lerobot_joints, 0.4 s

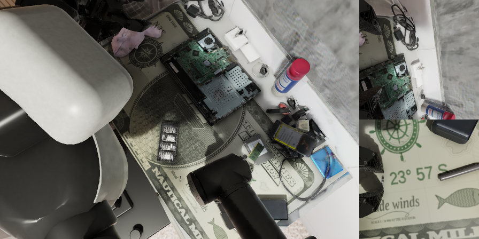R joints -77 -52 112 -128 118 -70 6, 247 -221 12, -1 0 -100, -99 13 1, 32. L joints 19 10 28 -154 -13 74 -55, 379 335 227, 79 -22 -58, -27 -96 1, 92. Camera 148 -201 964, 15 23 -96, 84 -54 0
{"right_j1.pos": -77.0, "right_j2.pos": -51.8, "right_j3.pos": 112.3, "right_j4.pos": -128.0, "right_j5.pos": 117.9, "right_j6.pos": -70.2, "right_j7.pos": 5.7, "right_grip.pos": 35, "left_j1.pos": 19.2, "left_j2.pos": 9.6, "left_j3.pos": 28.4, "left_j4.pos": -153.7, "left_j5.pos": -13.2, "left_j6.pos": 74.1, "left_j7.pos": -54.6, "left_grip.pos": 100}

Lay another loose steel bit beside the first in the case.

{"right_j1.pos": -76.8, "right_j2.pos": -51.8, "right_j3.pos": 112.1, "right_j4.pos": -128.0, "right_j5.pos": 117.9, "right_j6.pos": -70.3, "right_j7.pos": 5.7, "right_grip.pos": 16, "left_j1.pos": 19.2, "left_j2.pos": 9.6, "left_j3.pos": 28.4, "left_j4.pos": -153.7, "left_j5.pos": -13.2, "left_j6.pos": 74.1, "left_j7.pos": -54.6, "left_grip.pos": 100}
